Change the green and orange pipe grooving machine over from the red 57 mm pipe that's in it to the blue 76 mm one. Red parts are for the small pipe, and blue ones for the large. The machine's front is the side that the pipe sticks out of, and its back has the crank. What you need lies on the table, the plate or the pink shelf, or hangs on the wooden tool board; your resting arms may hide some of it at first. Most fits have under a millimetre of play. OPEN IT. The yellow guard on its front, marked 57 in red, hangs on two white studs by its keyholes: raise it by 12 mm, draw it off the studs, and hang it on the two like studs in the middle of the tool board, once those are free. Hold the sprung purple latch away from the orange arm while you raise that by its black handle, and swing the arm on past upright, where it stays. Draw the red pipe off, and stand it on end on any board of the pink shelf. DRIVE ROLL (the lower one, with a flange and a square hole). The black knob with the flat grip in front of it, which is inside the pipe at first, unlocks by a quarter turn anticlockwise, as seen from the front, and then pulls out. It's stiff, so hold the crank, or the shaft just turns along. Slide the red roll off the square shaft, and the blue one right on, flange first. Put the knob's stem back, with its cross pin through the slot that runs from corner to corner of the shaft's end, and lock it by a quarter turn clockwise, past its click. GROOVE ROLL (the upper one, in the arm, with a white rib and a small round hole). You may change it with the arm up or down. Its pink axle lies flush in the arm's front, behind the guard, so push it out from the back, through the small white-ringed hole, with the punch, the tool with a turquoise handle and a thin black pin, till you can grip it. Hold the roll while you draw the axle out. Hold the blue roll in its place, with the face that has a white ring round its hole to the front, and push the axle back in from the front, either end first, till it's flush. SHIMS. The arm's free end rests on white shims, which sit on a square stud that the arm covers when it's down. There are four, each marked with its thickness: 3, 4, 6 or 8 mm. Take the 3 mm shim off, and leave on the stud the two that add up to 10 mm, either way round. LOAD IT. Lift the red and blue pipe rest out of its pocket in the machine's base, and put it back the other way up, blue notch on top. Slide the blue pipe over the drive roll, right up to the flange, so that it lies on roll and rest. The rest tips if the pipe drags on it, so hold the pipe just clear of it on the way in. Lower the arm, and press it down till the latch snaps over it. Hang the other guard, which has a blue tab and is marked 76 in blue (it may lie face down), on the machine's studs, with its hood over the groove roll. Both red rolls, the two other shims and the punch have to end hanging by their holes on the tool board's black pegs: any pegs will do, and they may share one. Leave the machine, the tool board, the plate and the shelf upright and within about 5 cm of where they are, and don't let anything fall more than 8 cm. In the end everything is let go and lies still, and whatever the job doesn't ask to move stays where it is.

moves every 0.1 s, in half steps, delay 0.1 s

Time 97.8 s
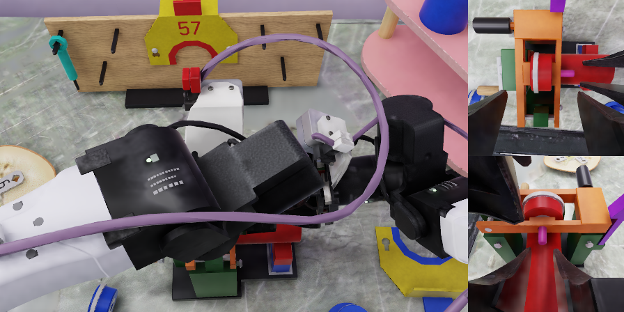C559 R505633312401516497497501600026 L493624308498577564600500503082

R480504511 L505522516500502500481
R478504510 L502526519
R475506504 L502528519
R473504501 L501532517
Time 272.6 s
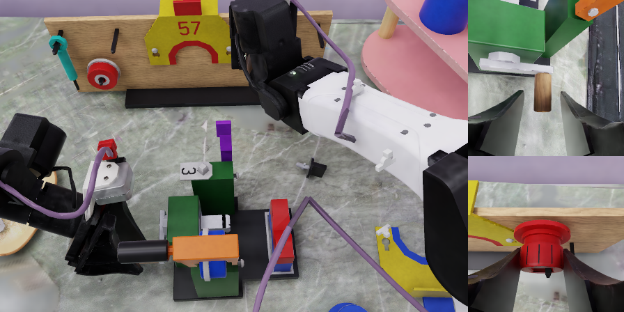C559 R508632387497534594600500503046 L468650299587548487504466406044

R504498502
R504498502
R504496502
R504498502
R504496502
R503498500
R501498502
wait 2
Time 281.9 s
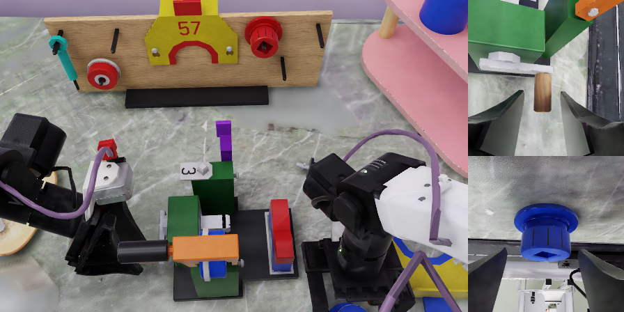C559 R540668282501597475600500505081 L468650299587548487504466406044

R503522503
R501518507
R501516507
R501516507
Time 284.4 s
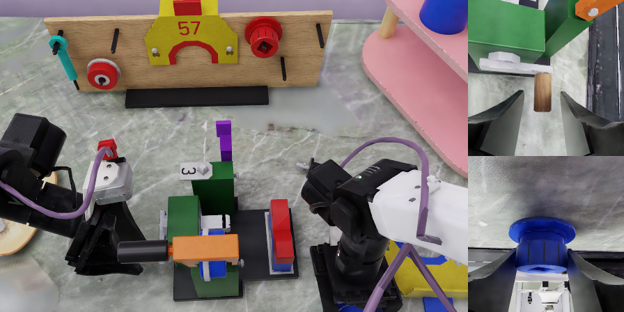C559 R541671281503597475600498507054 L468650299587548487504466406044

R495456504
R495462504
R496468501
R496472498
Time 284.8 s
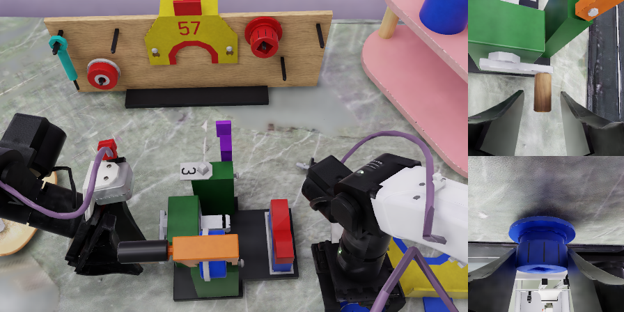C559 R541668282504597475600498508054 L468650299587548487504466406044

R494472499
R494472502
R494474502
R496484501
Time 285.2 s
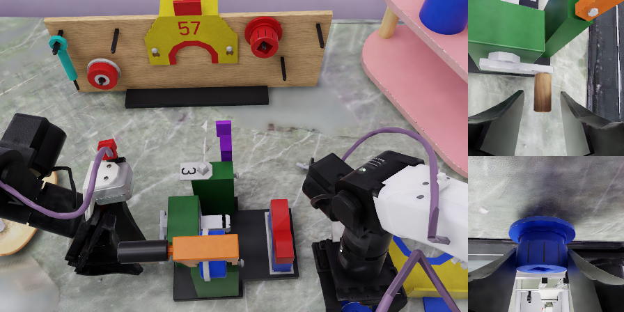C559 R541666282504597476600498508054 L468650299587548487504466406044

R499494496
R501500494
hold
hold
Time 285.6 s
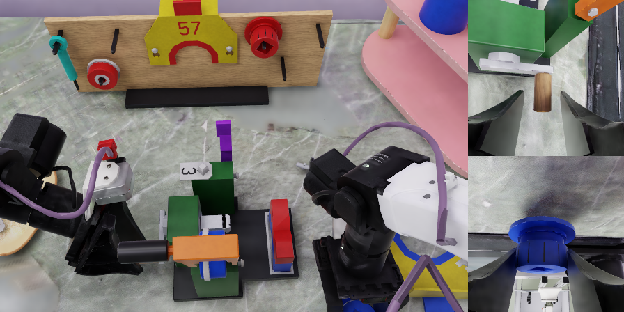C559 R541665282504597476600498508054 L468650299587548487504466406044

hold
hold
R493500503507492512490 L500500500500500500465
R486498508516480523490 L500500500500500500465
R486492511525472534490 L500500500500500500476
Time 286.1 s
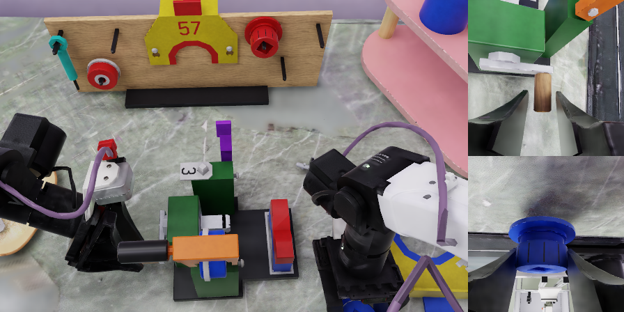C559 R540664282503597477600499509054 L468650299587548487504466406026

R487490513530468540490 L500500500500500500491
R489490512531464542490 L503494500500500500491
R487490516533464540490 L506488498500498500491
R484488518534464539490 L503478500
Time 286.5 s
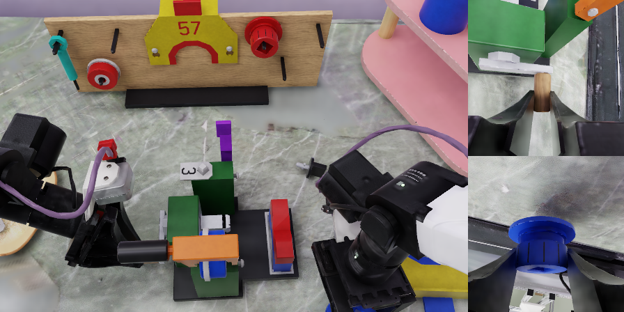C559 R539661282490599488597512521054 L468650299587548487504466406019

R482484522534464539490 L500468503497498500490
R480480526535464541490 L501464507
R477476529535464541490 L501464514499498498490
R474470534538464541490 L502472512
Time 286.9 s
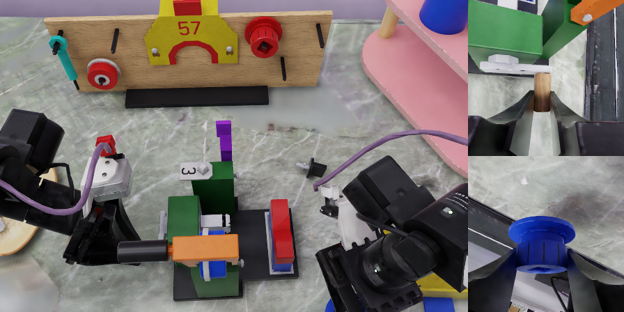C559 R538656282473596500588525541054 L468647299587548487505466406019

R469462538540464543490 L502482509
R466456540541464544490 L503486507
R464452542542464546490 L503486507
R462444549543466547490 L503486507
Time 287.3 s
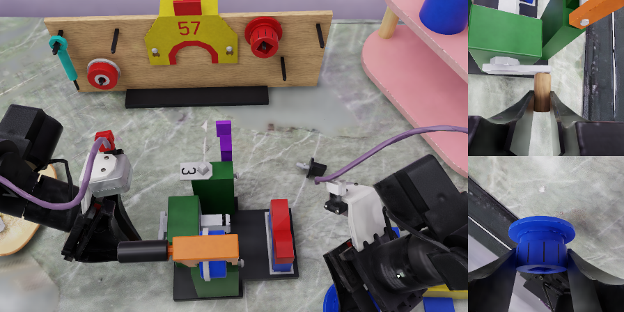C559 R536650283457590508576531558054 L468646299587548487505466406019

R460436555543468550490 L503486507
R457434571545472549490 L503488507
R453428582546474550490 L503490507
R443426592553472550490 L502492506
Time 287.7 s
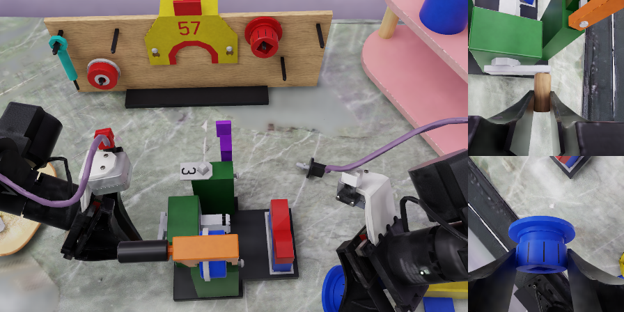C559 R535644287441580513563535569054 L468645300587548487505466406019

R437422600559468548490 L502492506
R431430597560464546490 L504494505
R431440589562462545490 L503496503
R433444585564462544490 L503496503
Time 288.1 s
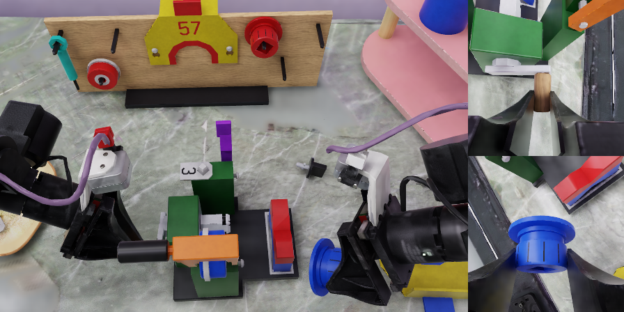C559 R530639293429568517551534579054 L468645300587548487505466406019

R433448580565460545490 L503496503
R431462571564458544490 L503496503
R431472561561456543490 L504496502
R431482558561456543490 L504496502
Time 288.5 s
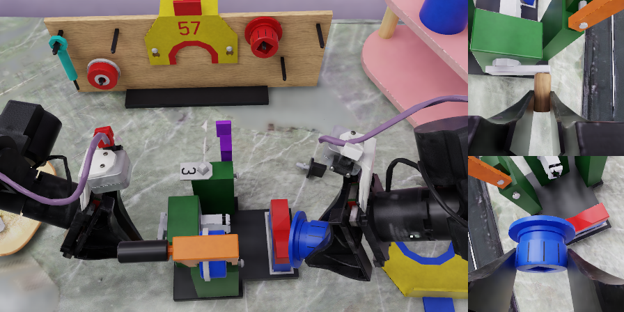C559 R522636301416551516532523592054 L468645300587548487505466406019

R430484557564454544490 L503498500
R429498555561454543490
R428506548557454542490
R442498536549462535490
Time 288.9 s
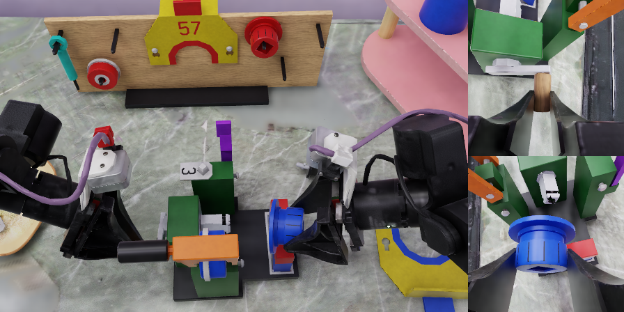C559 R514640307408537509514512598054 L468644300587548487505466406019

R453498531541472529490
R463494527534478524490
R468500524529482520490
R471508518523484515490
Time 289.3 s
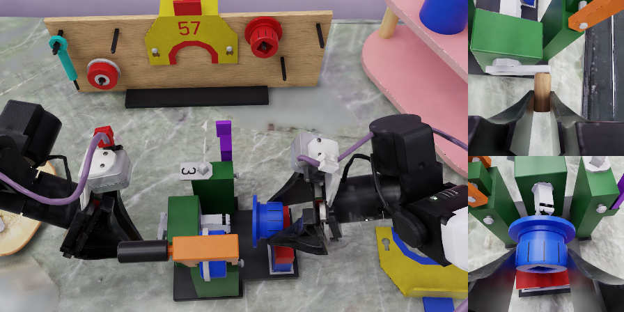C559 R509645311405530502504504600054 L468644300587548487505466406019

R479498515523488515490
R478492508520488515490
R477488506517488515490
R476494502513488513490
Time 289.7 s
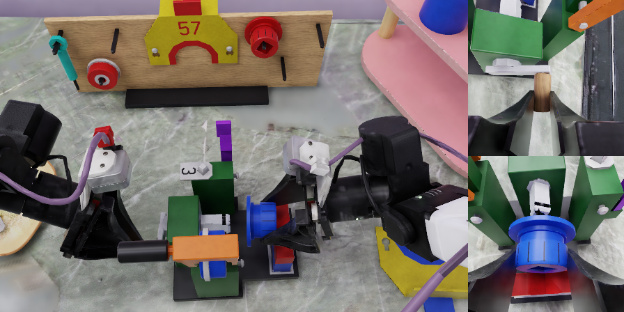C559 R507648312404529501502503600054 L468644300587548487505466406019

R476498499510488512490
R477496500510490512490
R476494502510490512490
R480492504510492512490
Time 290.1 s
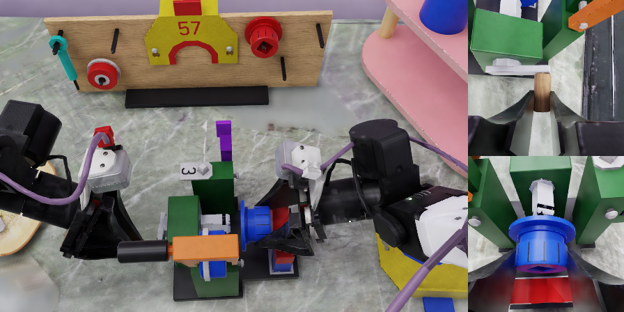C559 R505650311404529498500504600054 L468644300587548487505466406019

R484490505512492511490
R488486507512494511490
R489484509513494513490
R489484509513494513490
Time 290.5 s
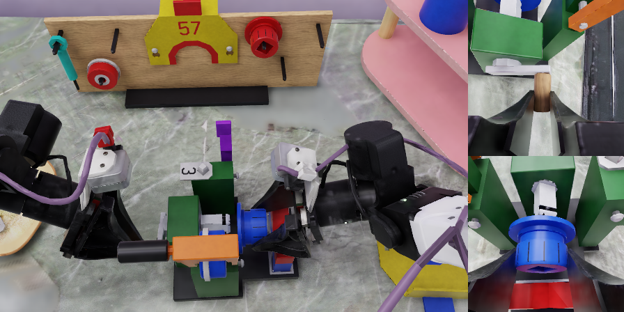C559 R504651310404529497499505600054 L468644300587548487505466406019

R489484509513494513490
R491484508512494511490
R494484505512494508490
R495486504511496507490
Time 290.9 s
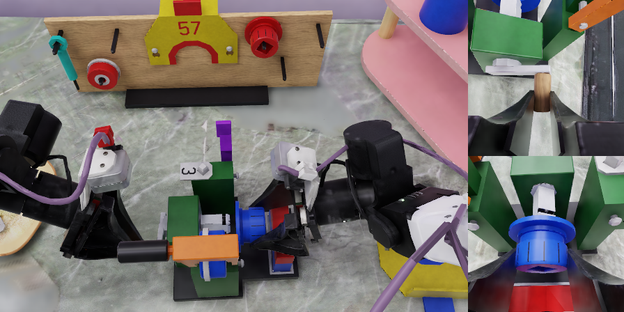C559 R503650311404527496497503600054 L468644300587548487505466406019

R497490505509498505490
R499494506508500504490
R501496504
hold
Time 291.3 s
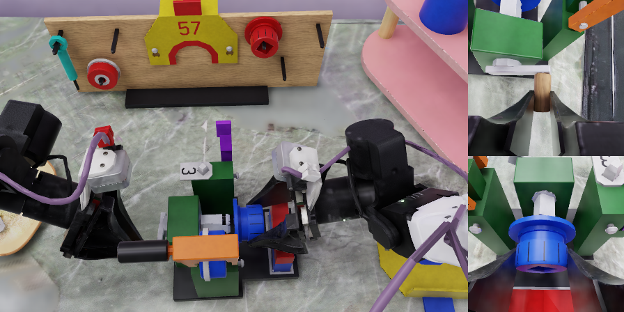C559 R503649311403524496495500600054 L468644300587548487505466406019

hold
hold
R497502503 L500492503
R493502503 L499486506
R493502503 L499486506
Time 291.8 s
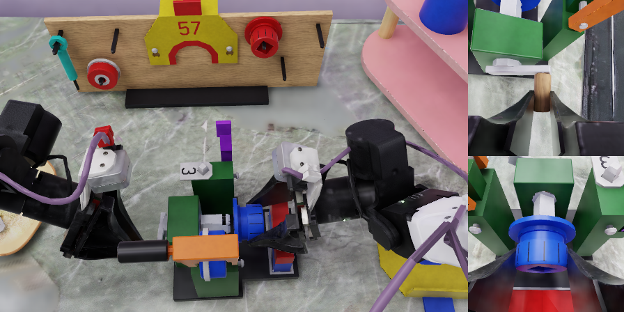C559 R503648311403524496495499600054 L468644300587548487505466406019

R494504502 L499488506
R493504501 L500494503
R493504501 L500496503
R494506499
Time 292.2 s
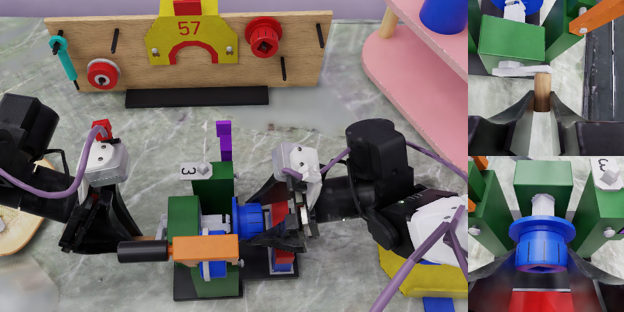C559 R502648311403523496495498600054 L468642301587548488505467406019

R496506501
R497506503
R497508503
R497506503
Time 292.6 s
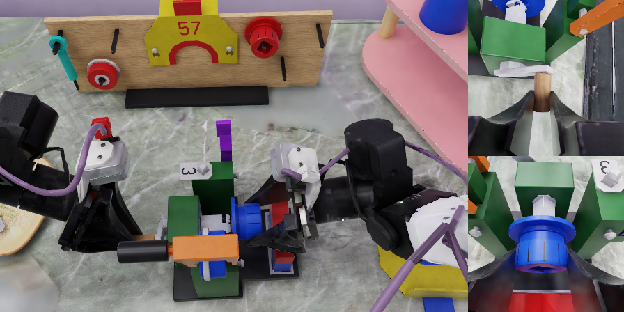C559 R502648311403523495495498600054 L468642302587548488505467406019

R498506504
R501502504
R501502504
hold
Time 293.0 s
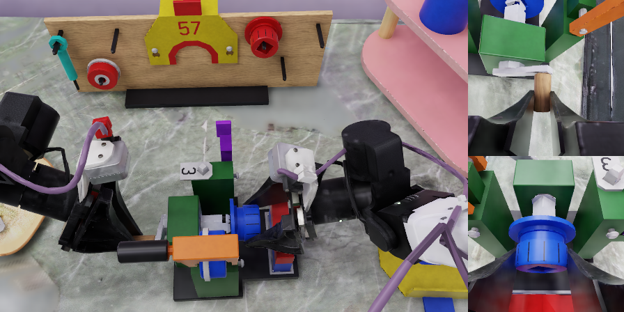C559 R502649311403524496496499600054 L468642301587548487505466406019

hold
hold
hold
R495498504 L500500500502500499526
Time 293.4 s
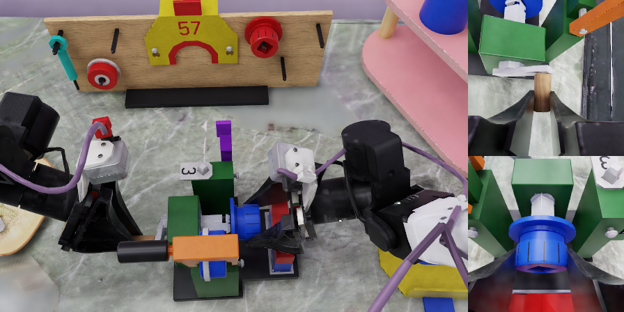C559 R502649311403525496496499600054 L468642301587548487505465406019

R489496506 L499500498500500500526
R485498510503502500490 L499502498501500502522
R480496511 L496508498
R482492512 L494508499502500506500
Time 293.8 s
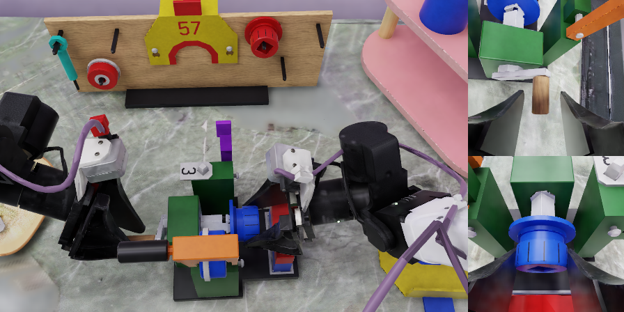C559 R501650311403525496496501600054 L468641301588545487504465406043

R500500500500500500490 L500500500500500500500
R500500500500500500490
R502500499
R503500500
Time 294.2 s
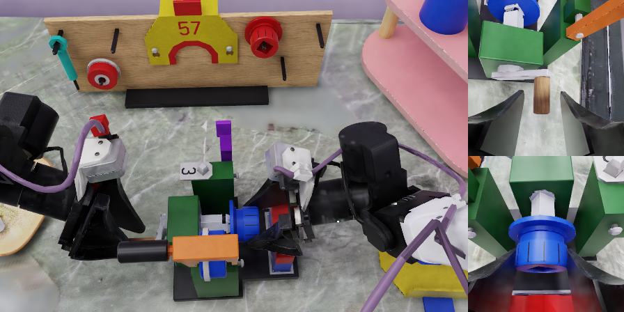C559 R501650311403525496497503600054 L468641301588545487504465406043

hold
R508500501496498498490
R514498501490498498490
R511492501493496498490
R501482502498496501490
R499476506504496505490
R498474507505496506490
